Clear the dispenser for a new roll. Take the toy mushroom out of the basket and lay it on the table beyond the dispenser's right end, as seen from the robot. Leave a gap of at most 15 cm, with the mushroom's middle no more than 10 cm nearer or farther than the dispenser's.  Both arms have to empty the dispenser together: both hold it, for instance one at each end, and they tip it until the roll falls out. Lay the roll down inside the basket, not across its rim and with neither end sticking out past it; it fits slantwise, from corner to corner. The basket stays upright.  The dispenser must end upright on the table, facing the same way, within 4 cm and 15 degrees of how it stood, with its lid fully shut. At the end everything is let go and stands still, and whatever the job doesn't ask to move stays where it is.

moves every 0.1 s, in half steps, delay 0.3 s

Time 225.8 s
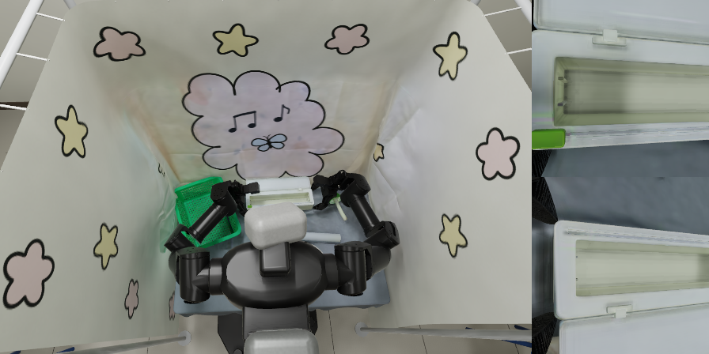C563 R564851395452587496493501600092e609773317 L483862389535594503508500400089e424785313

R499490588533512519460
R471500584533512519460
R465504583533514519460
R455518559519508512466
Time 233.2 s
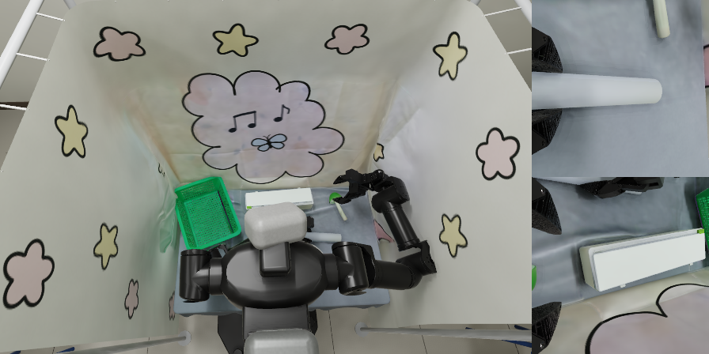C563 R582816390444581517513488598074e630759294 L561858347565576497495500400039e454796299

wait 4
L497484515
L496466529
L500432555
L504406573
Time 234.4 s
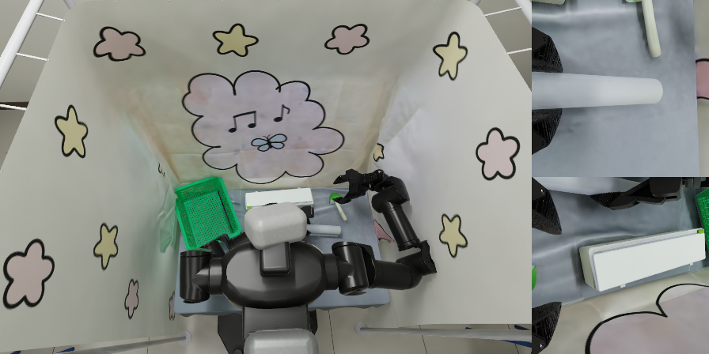C563 R582816390444581517513488598074e630759294 L559846356563577496496498400039e453793307

L384444533502478498490
L382448530501476496490
L382452530503474495490
L382458523502472498490
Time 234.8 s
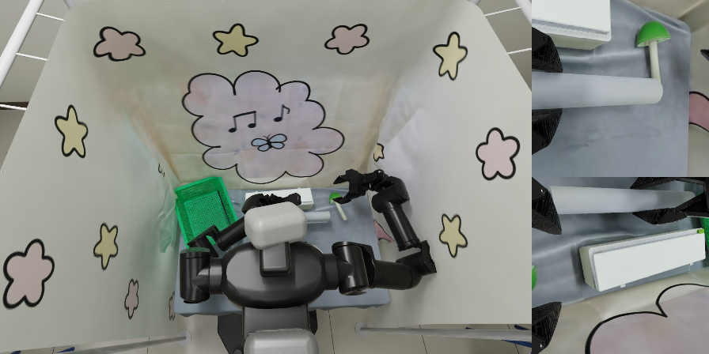C563 R582816390444581517513488598074e630759294 L541834365564577504508499400039e442791311

L383468517502468498490
L383474517502464498490
L382486511500460498490
L384490511502458498490
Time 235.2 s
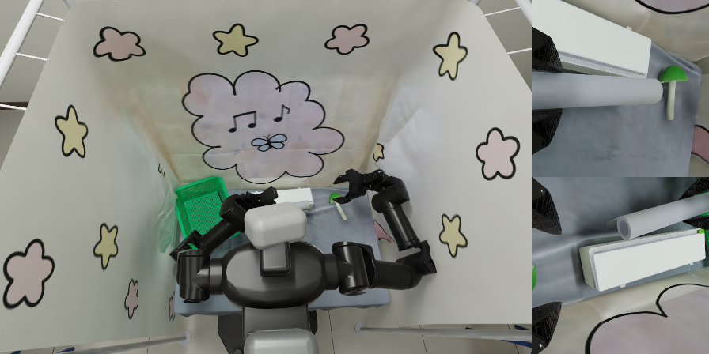C563 R582816390444581517513488598074e630759294 L514825370562576518529498404039e427791301

L384496505502458498490
L382500505500456498490
L380500505500454498490e524510413
L382500505502454498490e536510419
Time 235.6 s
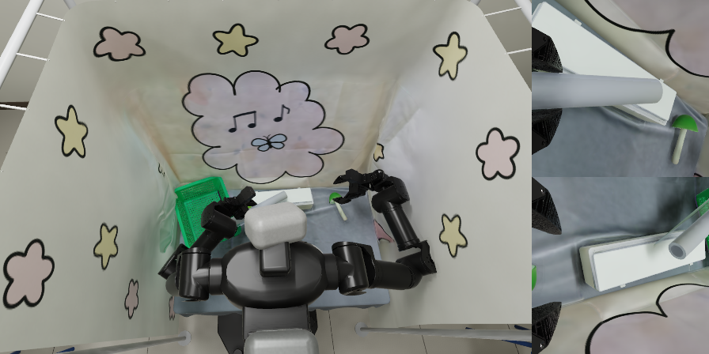C563 R582816390444581517513488598074e630759294 L490825372555576534555497417039e422792286

L387502500499454496490
L380502503500454498490
L378500506502454500490
L380502503502454498490
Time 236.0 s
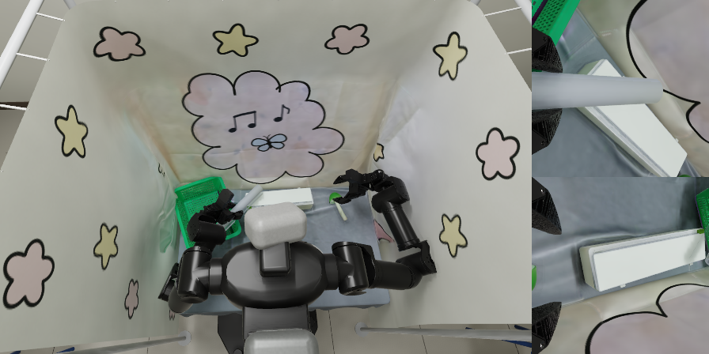C563 R582816390444581517513488598074e630759294 L466826372542577549579496439039e426794271

L384500503500456498490
L386502502500458500490
L419500505502470500490e533508501
L447498503502480500490
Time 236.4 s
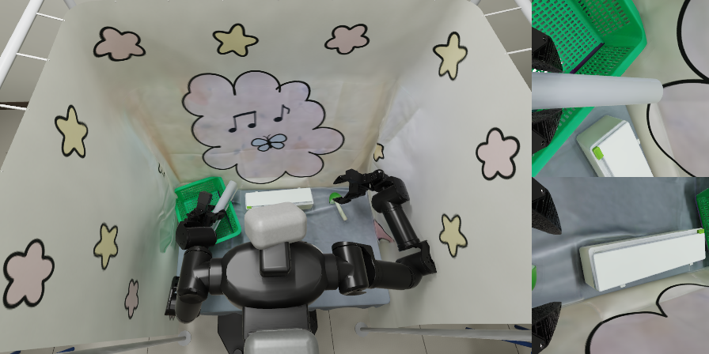C563 R582816390444581517513488598074e630759294 L446827373528576558593495463039e432794264

L478496503502490500490
L489494504
L499496504
L497494505
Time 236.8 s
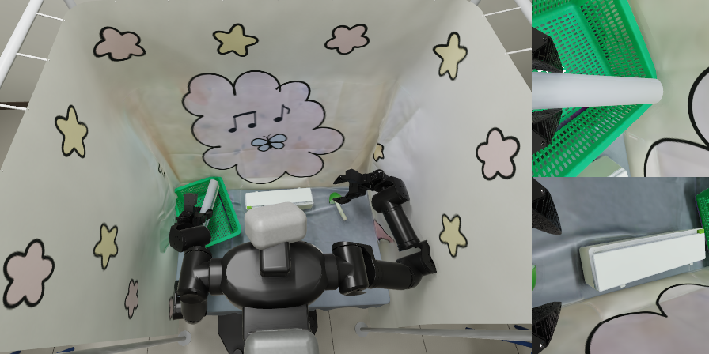C563 R582816390444581517513488598074e630759294 L431828372516577562598495481039e437795264

L497494505
L497494505
L498496502
hold
hold
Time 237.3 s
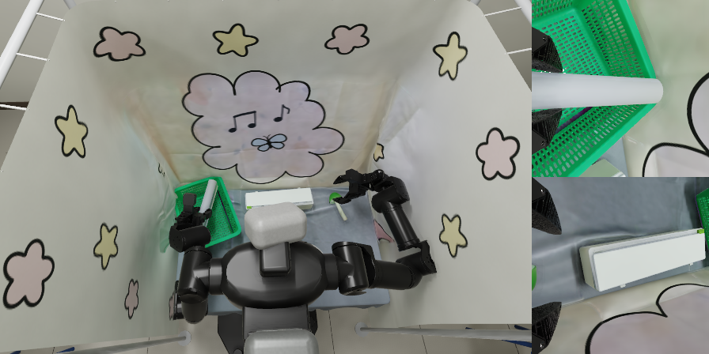C563 R582816390444581517513488598074e630759294 L431828373516577562598495482039e437795264

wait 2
L498520500
L498542500500502500490
L501576496
L499594494
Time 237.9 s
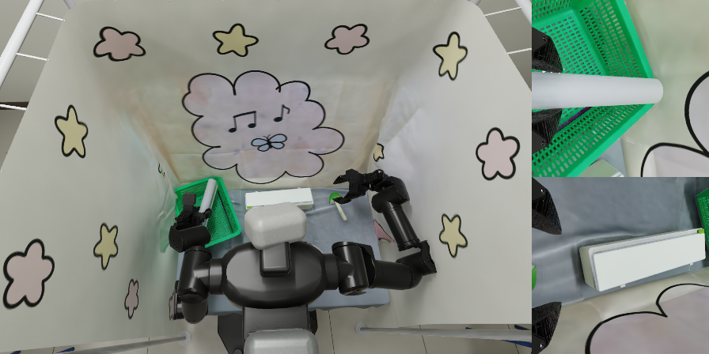C563 R582816390444581517513488598074e630759294 L430828374515576564598496481039e439795263

L500602492e519494475
L500602492e502494479
L496576491
L498556490
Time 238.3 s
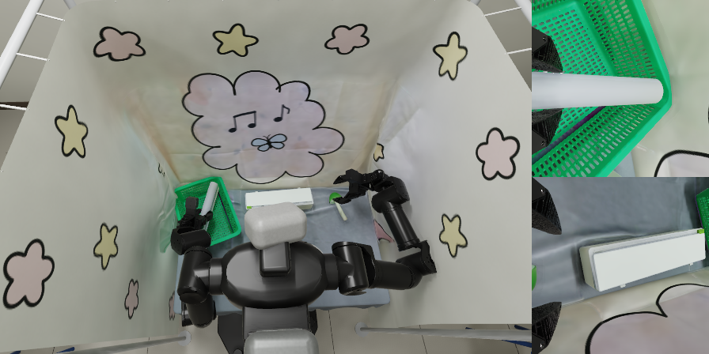C563 R582816390444581517513488598074e630759294 L431841374516575564598496480039e445795259

L502534498
L502526498e470496494
L502512498498500498519e459494492
L499506494496502501519
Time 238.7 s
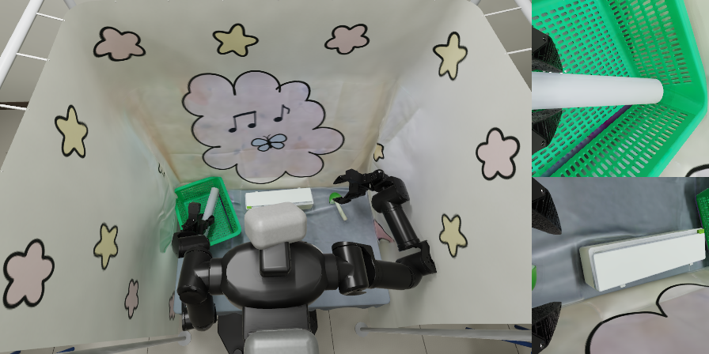C563 R582816390444581517513488598074e630759294 L430855373516576563598495481039e445794257

L503500497500502500517
L506502499500502500508e489498496
L503504497e489498496
L502504498
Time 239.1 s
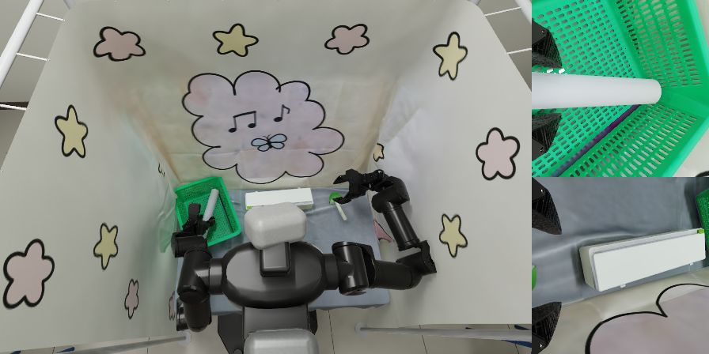C563 R582816390444581517513488598074e630759294 L430856374516576563598495481055e441794256

L503504497
L503502497
hold
hold
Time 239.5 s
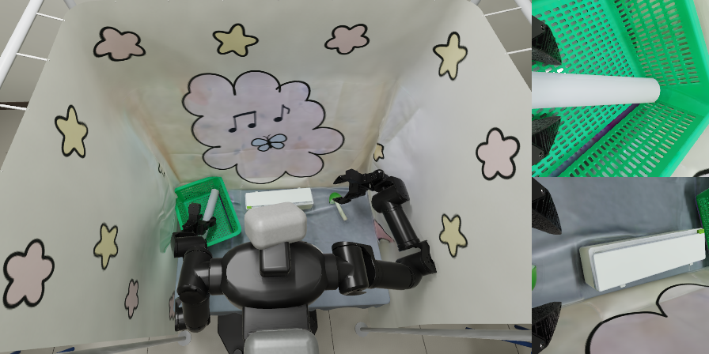C563 R582816390444581517513488598074e630759294 L430856374516576563598495481057e440794256

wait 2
L499472496
L499444494
L496406501506500499511
L494388501510500500511e466490493
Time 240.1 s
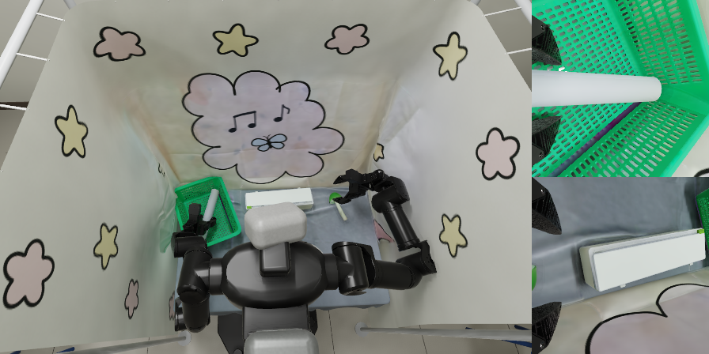C563 R582816390444581517513488598074e630759294 L430856373517577562598495481057e439794255

L497378513522500497526e480490482
L496378521530500496521
L498410517525498494522
L497440513518498496513
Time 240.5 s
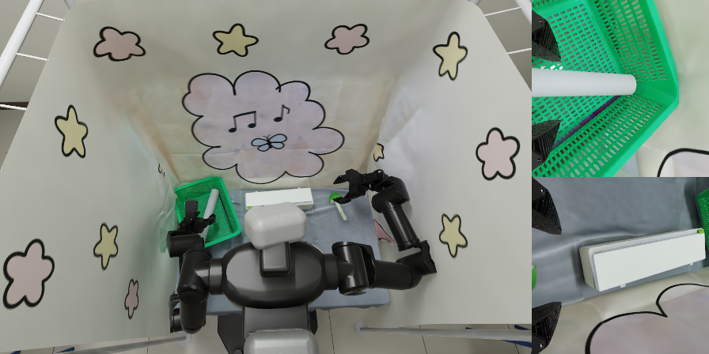C563 R582816390444581517513488598074e630759294 L431835373519572567598494479070e437792254

L497474505507498496507e496496491
L497490503e489496494
L492498500
hold
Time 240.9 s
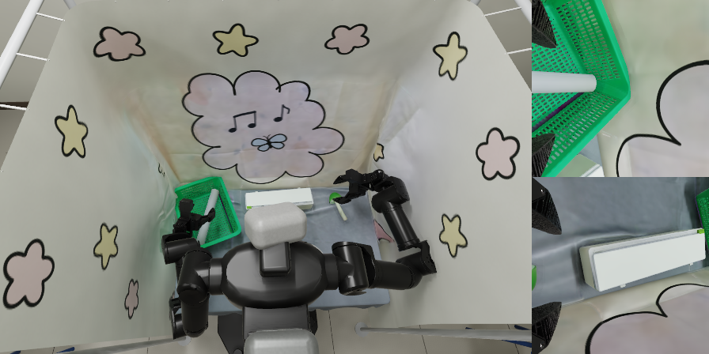C563 R582816390444581517513488598074e630759294 L432822376521562576598493479090e438792251

hold
hold
hold
hold
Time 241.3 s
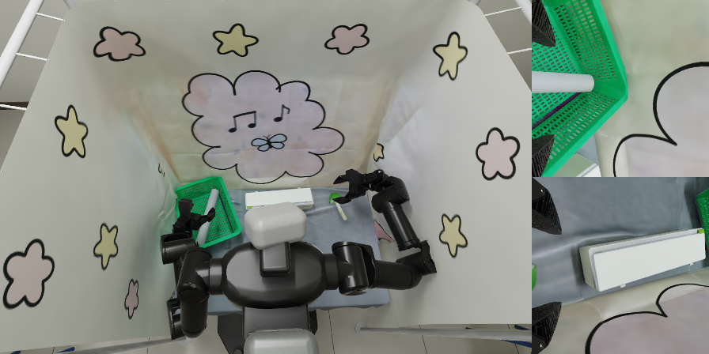C563 R582816390444581517513488598074e630759294 L431822376520562576598493480092e437791251

hold
hold
hold
hold
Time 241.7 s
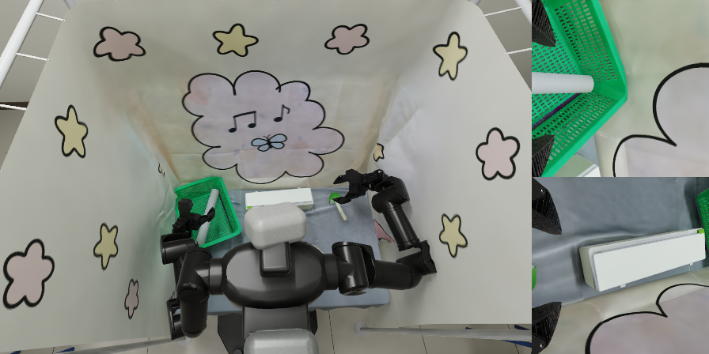C563 R582816390444581517513488598074e630759294 L431821376520562576598493480092e437791251

hold
hold
hold
hold
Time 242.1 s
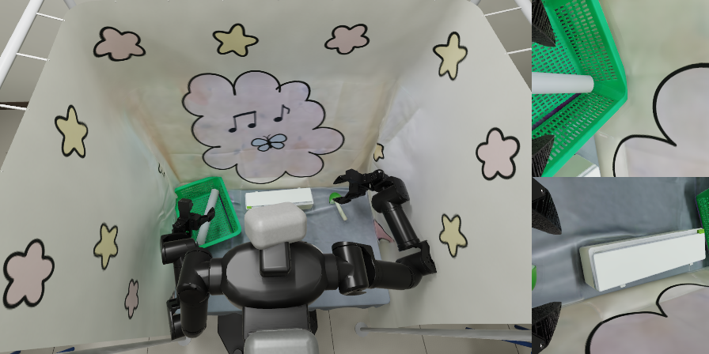C563 R582816390444581517513488598074e630759294 L431821376520562576598493480092e437791251

hold
hold
hold
hold
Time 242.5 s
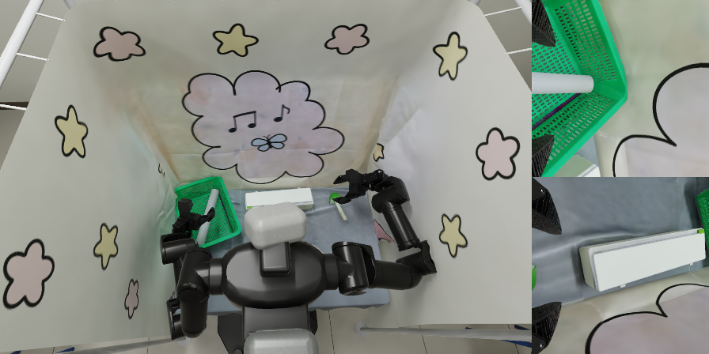C563 R582816390444581517513488598074e630759294 L431821376520562576598493480092e437791251

done
